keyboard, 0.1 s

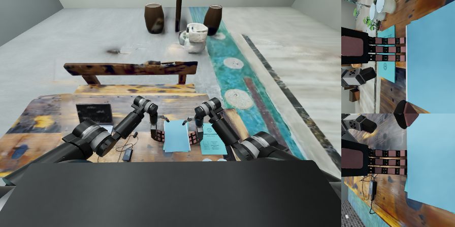R 107 817 389, -26 62 74, -16 73 -66, 117, tips -37 85 166, 67 207 224, 66 235 199, 64 254 167. L -26 820 417, 29 55 78, -24 -75 62, 117, tips -33 -92 164, 61 -217 210, 58 -241 182, 50 -260 152. Base. Camera 963, 0 84 55, 100 0 0

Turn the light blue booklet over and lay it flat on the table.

R> d4 w1 x1 L> d4 w1 l1
